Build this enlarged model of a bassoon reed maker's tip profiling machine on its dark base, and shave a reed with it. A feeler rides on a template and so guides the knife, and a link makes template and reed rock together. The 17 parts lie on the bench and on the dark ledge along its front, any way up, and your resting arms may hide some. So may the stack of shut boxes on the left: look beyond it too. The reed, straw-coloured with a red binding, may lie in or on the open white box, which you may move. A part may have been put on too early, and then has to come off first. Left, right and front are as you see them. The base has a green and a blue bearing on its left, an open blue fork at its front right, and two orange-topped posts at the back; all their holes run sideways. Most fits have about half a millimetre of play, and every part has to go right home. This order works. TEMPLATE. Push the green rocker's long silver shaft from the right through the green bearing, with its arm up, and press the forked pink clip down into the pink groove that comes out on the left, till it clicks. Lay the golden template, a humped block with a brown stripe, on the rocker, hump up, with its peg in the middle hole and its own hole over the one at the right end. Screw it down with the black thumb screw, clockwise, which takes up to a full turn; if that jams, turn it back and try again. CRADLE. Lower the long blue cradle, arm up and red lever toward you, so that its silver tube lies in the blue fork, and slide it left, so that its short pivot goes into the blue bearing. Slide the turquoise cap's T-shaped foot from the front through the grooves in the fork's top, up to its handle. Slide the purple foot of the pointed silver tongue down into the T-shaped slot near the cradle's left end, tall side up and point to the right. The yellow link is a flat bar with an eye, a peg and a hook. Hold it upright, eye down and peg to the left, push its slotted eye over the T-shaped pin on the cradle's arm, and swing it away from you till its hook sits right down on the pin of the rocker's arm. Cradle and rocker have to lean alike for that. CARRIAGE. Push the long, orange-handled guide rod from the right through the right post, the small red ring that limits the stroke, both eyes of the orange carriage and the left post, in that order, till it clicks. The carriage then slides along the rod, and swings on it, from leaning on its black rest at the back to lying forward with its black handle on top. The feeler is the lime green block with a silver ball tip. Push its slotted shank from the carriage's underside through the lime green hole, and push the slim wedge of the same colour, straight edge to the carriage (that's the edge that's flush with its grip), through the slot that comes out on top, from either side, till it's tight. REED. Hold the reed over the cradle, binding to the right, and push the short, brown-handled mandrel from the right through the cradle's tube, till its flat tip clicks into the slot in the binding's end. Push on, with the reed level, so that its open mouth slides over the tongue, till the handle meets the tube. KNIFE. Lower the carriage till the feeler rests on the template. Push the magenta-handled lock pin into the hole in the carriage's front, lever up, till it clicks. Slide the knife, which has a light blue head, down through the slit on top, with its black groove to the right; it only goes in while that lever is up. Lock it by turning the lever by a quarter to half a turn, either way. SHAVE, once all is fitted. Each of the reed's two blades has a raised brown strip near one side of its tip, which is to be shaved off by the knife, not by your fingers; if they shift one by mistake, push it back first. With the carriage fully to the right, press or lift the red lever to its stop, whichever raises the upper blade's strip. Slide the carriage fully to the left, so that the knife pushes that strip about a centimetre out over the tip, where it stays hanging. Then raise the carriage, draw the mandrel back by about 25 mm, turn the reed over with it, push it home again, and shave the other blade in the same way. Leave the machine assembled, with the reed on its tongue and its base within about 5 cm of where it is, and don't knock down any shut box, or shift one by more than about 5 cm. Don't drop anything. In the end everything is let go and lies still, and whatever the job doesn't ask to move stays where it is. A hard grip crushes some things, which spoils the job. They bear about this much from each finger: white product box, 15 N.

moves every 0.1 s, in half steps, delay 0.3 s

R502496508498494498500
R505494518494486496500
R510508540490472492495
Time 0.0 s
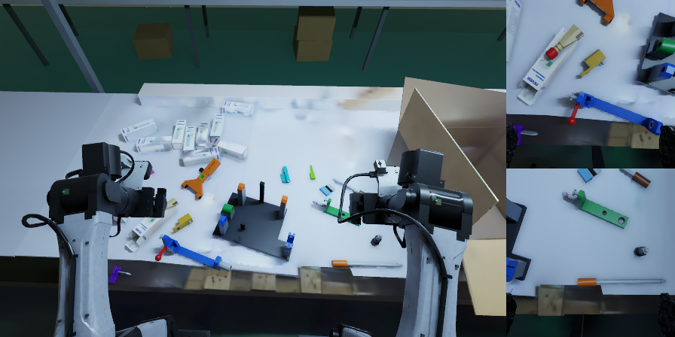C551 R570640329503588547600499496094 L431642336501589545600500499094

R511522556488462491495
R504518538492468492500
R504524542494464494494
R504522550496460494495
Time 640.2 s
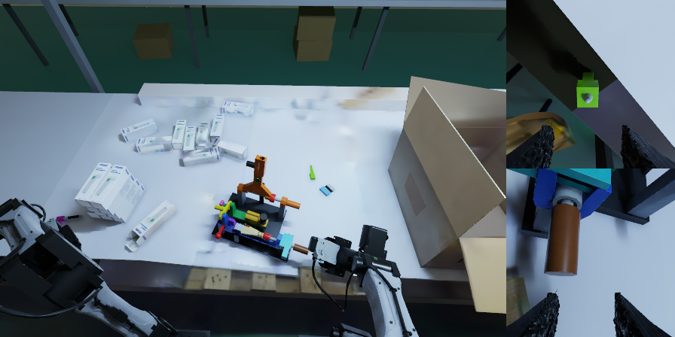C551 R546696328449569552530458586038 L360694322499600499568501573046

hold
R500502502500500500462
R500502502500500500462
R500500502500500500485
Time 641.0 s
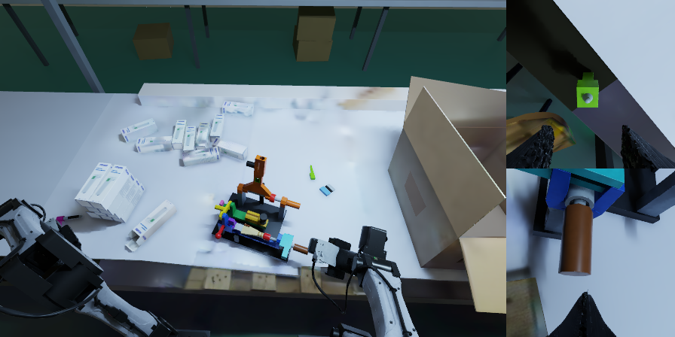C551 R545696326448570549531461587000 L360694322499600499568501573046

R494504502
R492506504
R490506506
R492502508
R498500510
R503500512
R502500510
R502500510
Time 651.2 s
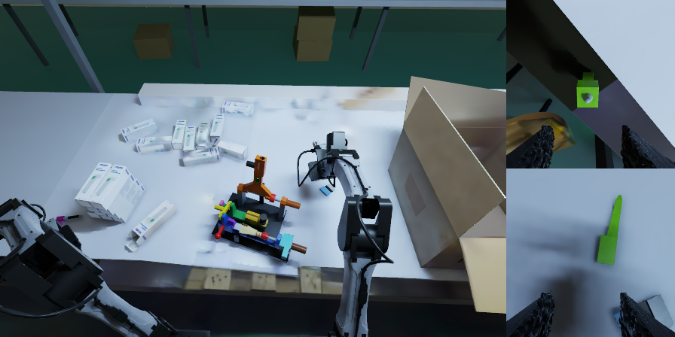C551 R558700402486588546598505519045 L360694322499600499568501573046

R533512528507516484500
R533508524507514484500
R533506522507514484500
R533508522507514484500
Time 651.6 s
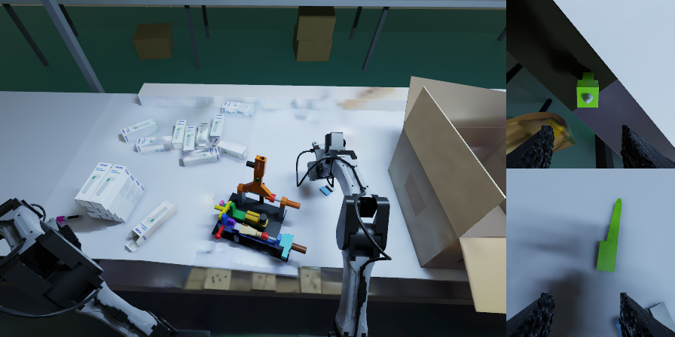C551 R558701403487588547598505518045 L360694322499600499568501573046

R533508522507514484500
R531508519505512486500
R525504513503510488500
R518500507504508490500
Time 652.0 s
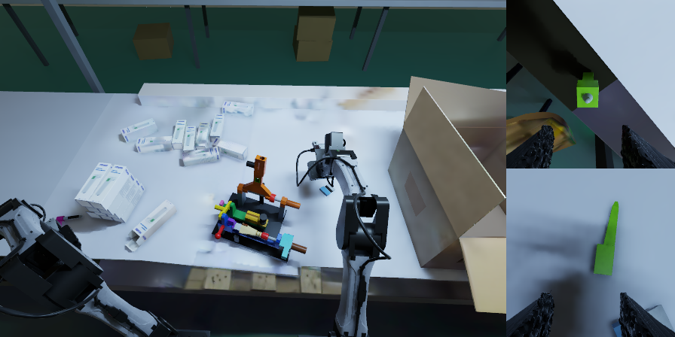C551 R558701405488587548599504517045 L360694322499600499568501573046

R514496503502506492500
R506498502
hold
hold
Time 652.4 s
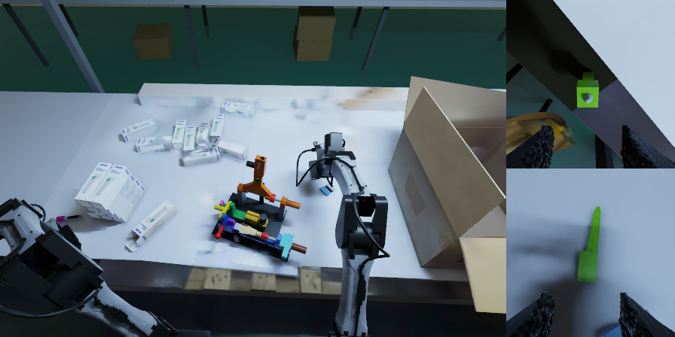C551 R561702407495587550599499512045 L360694322499600499568501573046

hold
hold
hold
R500502496
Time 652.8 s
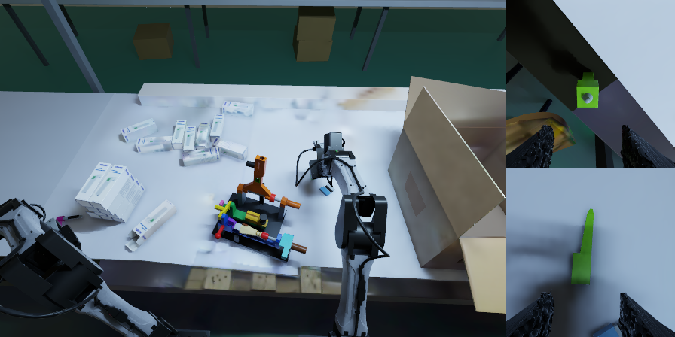C551 R562702407497586550599497511045 L360694322499600499568501573046

R498502496
R498502496
R498502496
R498502496
R500502496 L502518500500500500496
R498502496 L502536498
R498502496 L502550498500498500494
L502556498
L498548502
L494542504
L494540504
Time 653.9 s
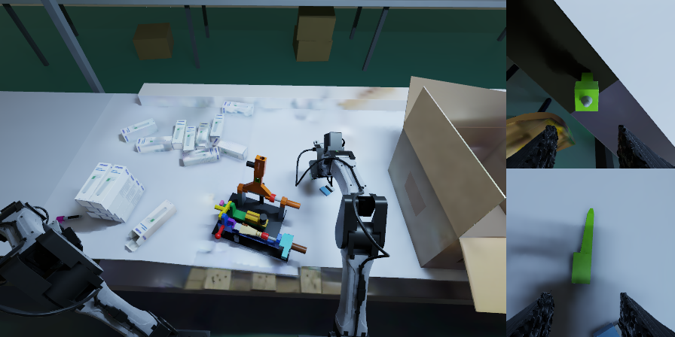C551 R562702407497587550599497511045 L361698321500600499568501573041

L496540502
L500540500
L500532500
L500532500
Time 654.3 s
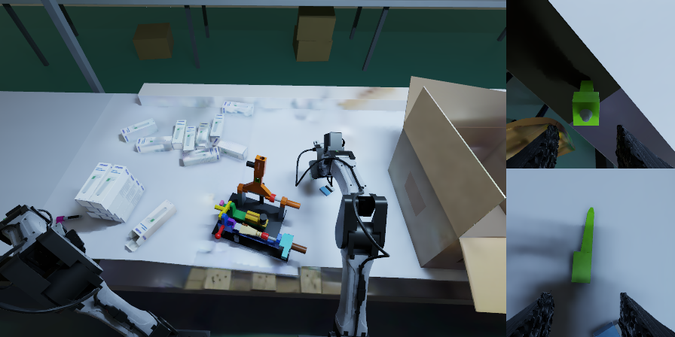C551 R562702407497587550599497511045 L361702322499600500568501573040

L500534500
L502534498
L504530498
L502524498
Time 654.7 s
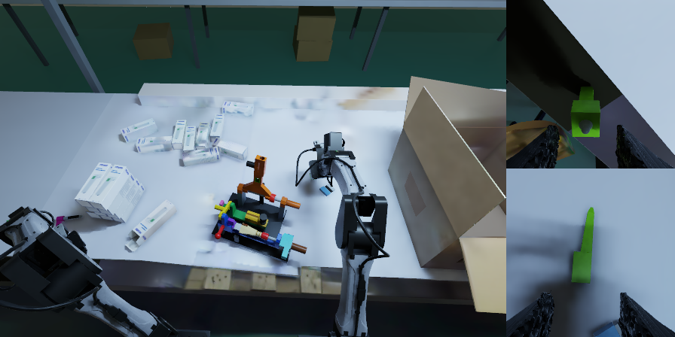C551 R562702407497587550599497511045 L360704322499600500568501573040

L502520498
L504520496
L504520496
L504516496
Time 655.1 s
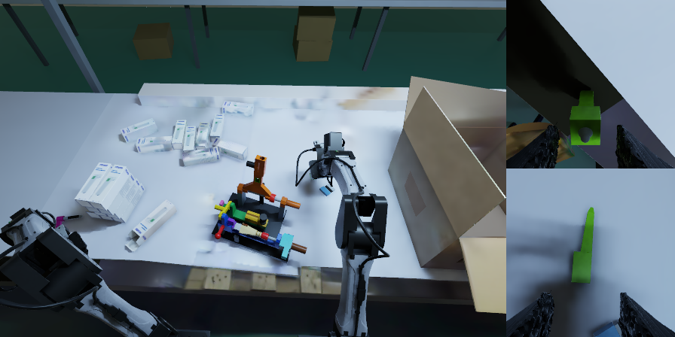C551 R562702407497587550599497511045 L360705322499600500568501573040

L502510498
hold
hold
L500500500500500500460
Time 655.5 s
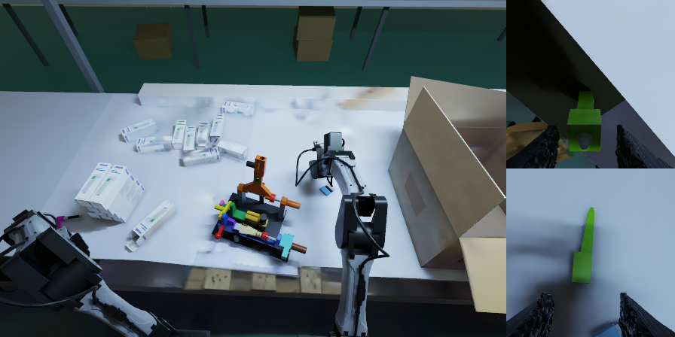C551 R562702407497587550599497511045 L361707322500600500568501573040

L500500500500500500460
L502500500500500500482
L500500500500500500482
L500500500500500500482
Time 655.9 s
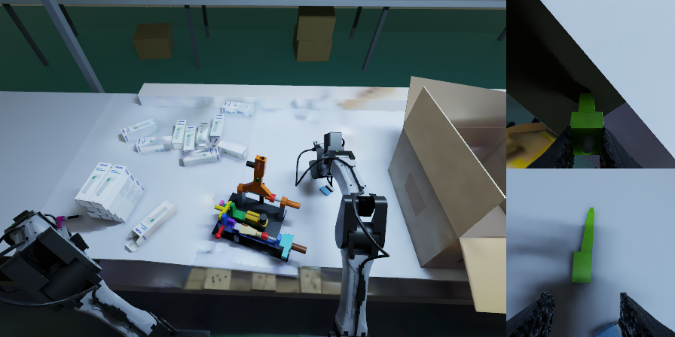C551 R562702407497587550599497511045 L361708322499600500568501574019

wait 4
L502482500
L502466500
L500434504
L496404506502502504490
L487392529511506513490
L490398543515508523490
L493400554519512529490
L489392567526514535490
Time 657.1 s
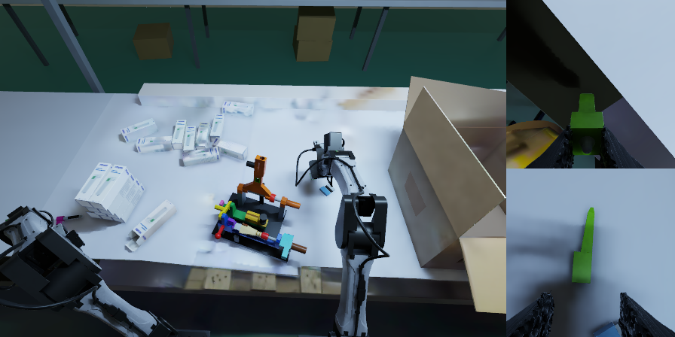C551 R562702407497587550599497511045 L359702323498600500567501574019

L480384577530514541490
L472378581534514544490
L472374585536514546490
L474370585538514548490
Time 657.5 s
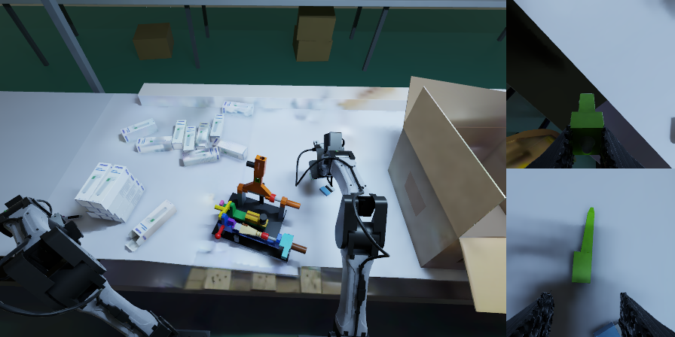C551 R562702407497587550599497511045 L359695328492599506571502571019

L476362585540514548490
L478358585540512548490
L486354583540514548490
L490352585542514548490
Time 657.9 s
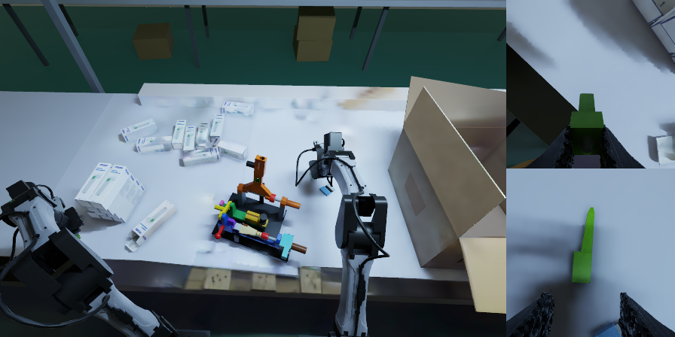C551 R562702407497587550599497511045 L358686338478596518574504567019

L489370565536510540490
L497370564536510540490
L507368570538512540490
L526362583542516544490
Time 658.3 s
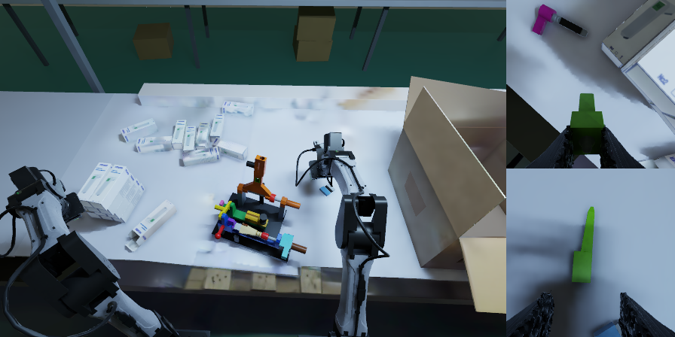C551 R562702406497587550599497511045 L358675348467589532578506562019

L540358588544518544490
L548370582542518540490
L550380576542516536490
L543392564540512532490
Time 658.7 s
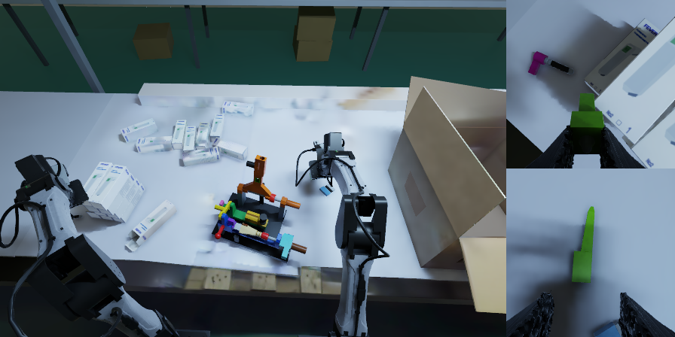C551 R562702406497587550599497511045 L361666358460580545581509558019

L549396560537512528490
L553394559539512528490
L563392561541514526490
L546400544537510522490
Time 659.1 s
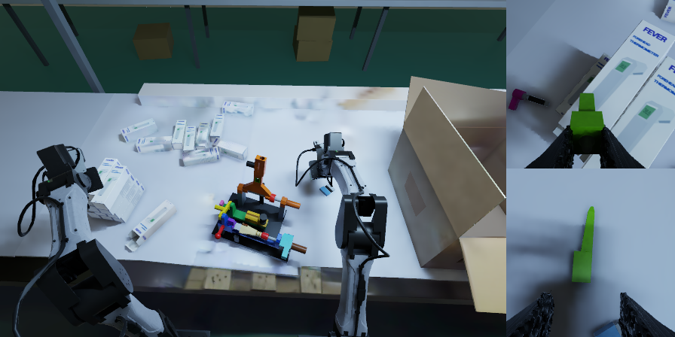C551 R562702406497587550599497511045 L370659368458570557586511550019

L548400540537508520490
L556404539537510520490
L570406543539512520490
L558408537537510518490
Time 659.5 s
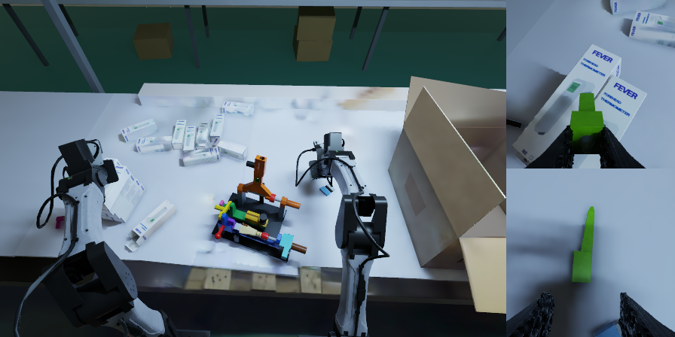C551 R562702406497587550599497511045 L380657376460564566590511543019

L558408533537510516490
L560410531539510514490
L569412529539510514490
L563410527537510512490
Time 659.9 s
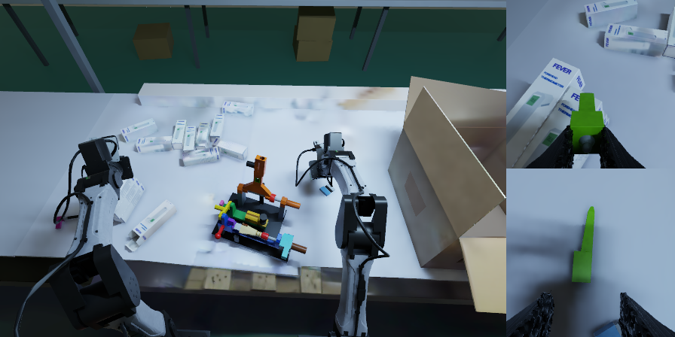C551 R562702406497587550599497511045 L391656382464559573593511536019

L553410521537508512490
L541410516537504510490
L539414512535504510490
L537414512532504508490
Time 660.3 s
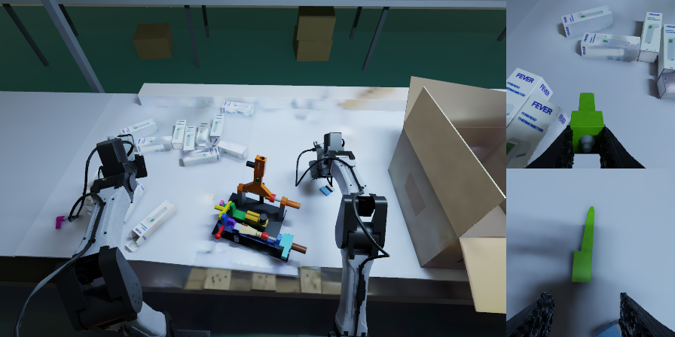C551 R562702406497587550599497511045 L401656386469554578595511530019

L533412510532504508490
L524414507530502509490
L522414507530500509490
L522416507530500509490
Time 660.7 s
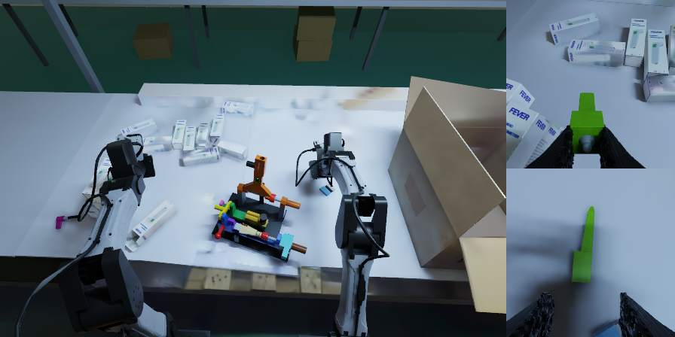C551 R562702406497587550599497511045 L407656387472551581596511527019

L522416505530500507490
L520416505530502507490
L514414503528500507490
L510414504528500507490
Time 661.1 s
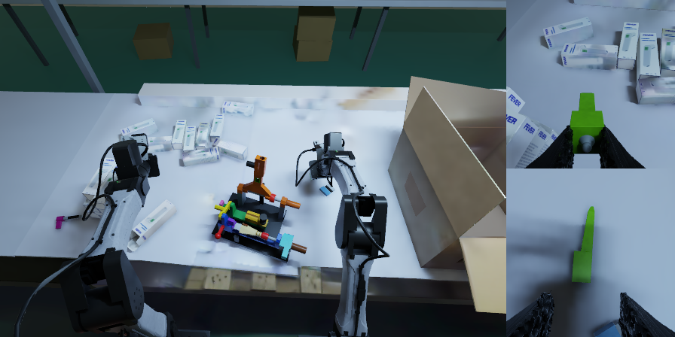C551 R562702406497587550599497511045 L411656388473550582596511525019

L508414502528500507490
L506414502528498507490
L506416502526498507490
L506416502526498507490
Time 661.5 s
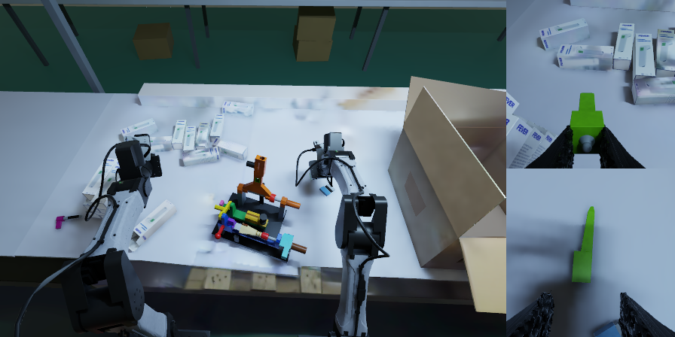C551 R562702406497587550599497511045 L412657389474549583596511524019

L504424502524500505490
L500444502518498503490
L498472504510498502490
L498492504
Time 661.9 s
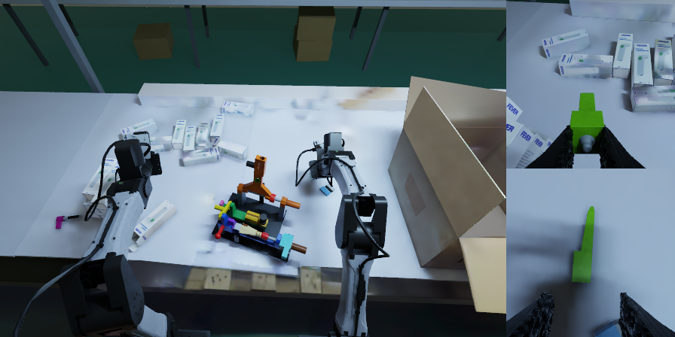C551 R562702406497587550599497511045 L413651388473544586596511525019

L500500504
L500502504
L500502504
hold
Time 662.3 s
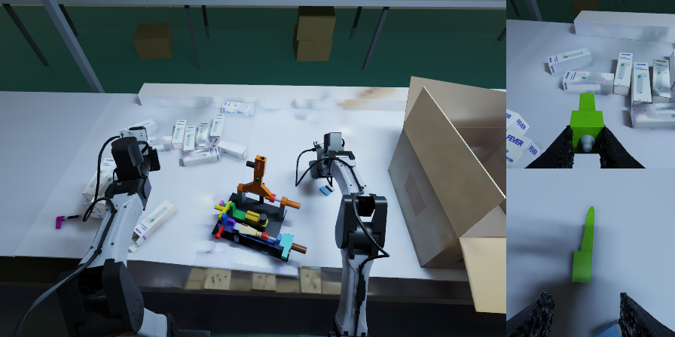C551 R562702406497587550599497511045 L413646388472538588596510526019

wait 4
L500504502
L502508502
L502510502
L530514505500506500490
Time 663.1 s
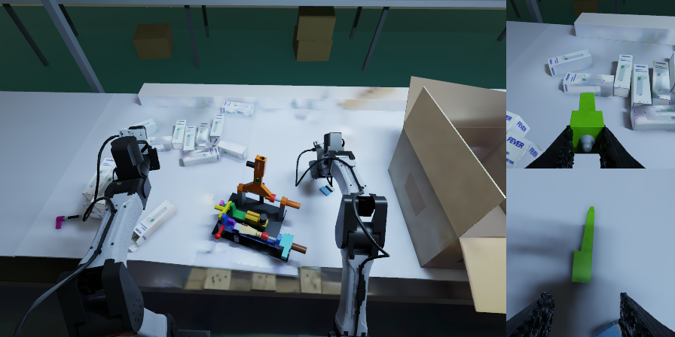C551 R562702406497587550599497511045 L413645389472537588596510526019

L560520505502512500490
L582524506504516500490
L562528501504512500490
L556528493504510500490
L558522489508510498490
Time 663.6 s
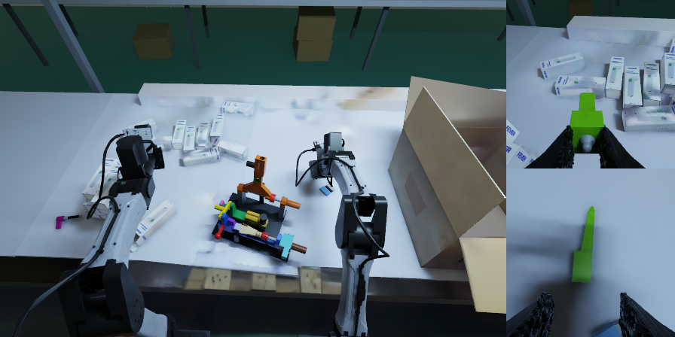C551 R562702406497587550599497511045 L419645390476536590597510522019

L571522487508512498490
L559512487508510498490
L557502481512510499490
L557500477514510497490
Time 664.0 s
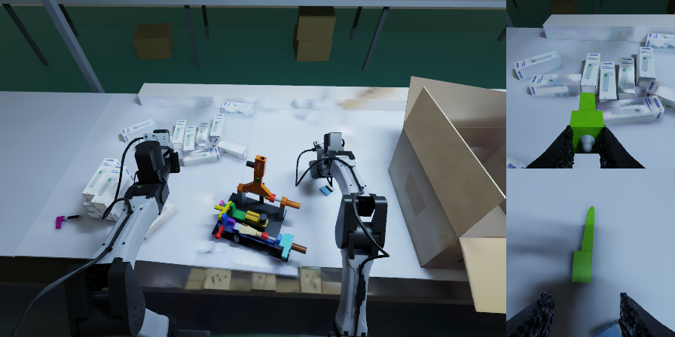C551 R562702406497587550599497511045 L431650391483536592599509514019

L569506473512512497490
L555498477512510497490
L551496473512510497490
L552498467514510497490
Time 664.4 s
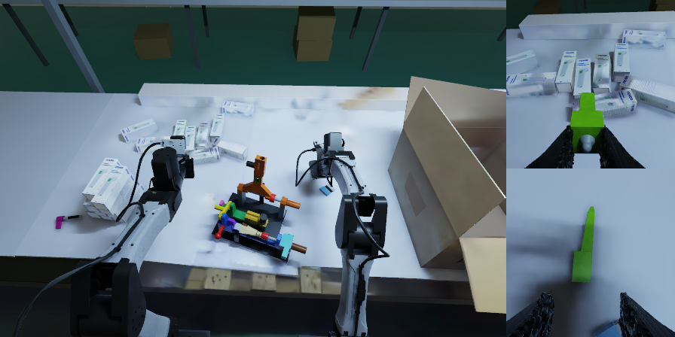C551 R562702406497587550599497511045 L442655390491535593599508506019

L564502461514512495490
L552498467512510495490
L550496466512510495490
L550496462514510495490
